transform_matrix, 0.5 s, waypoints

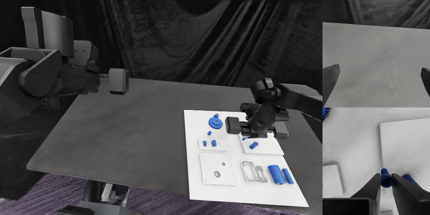R 335 -264 67, 7 -6 -100, -5 -100 6, 9. L 352 241 290, 79 -2 -62, -1 -100 2, 86. Camera 43 40 553, 64 7 -77, 10 -99 0
right matrix: 0.996 -0.054 0.068 0.335 -0.049 -0.997 -0.063 -0.264 0.071 0.059 -0.996 0.067; gripper: 0.009
left matrix: 0.619 -0.012 0.785 0.352 0.010 -1.000 -0.024 0.241 0.785 0.023 -0.619 0.290; gripper: 0.086

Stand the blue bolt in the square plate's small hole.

right matrix: 0.961 0.246 0.127 0.237 0.264 -0.951 -0.159 -0.179 0.082 0.186 -0.979 0.058; gripper: 0.000
left matrix: 0.618 -0.013 0.786 0.352 0.009 -1.000 -0.023 0.241 0.786 0.022 -0.618 0.290
